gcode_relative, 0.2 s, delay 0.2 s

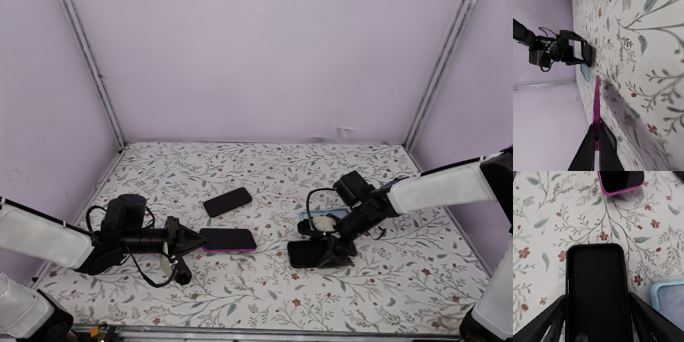R 235 -141 26, -4 58 -81, 100 7 0, 75. L 222 151 81, 30 -86 -41, -16 38 -91, 8. Camera -178 3 643, 76 2 -64, 2 -100 -1

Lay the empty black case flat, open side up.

T1 G91 G1 X-0.6 Y-0.6 Z-0.7 A-0.1 B0.2 C0.0 S34.5
T2 G91 G1 X-0.2 Y2.1 Z-5.2 A-0.1 B-0.1 C0.5 S0.0
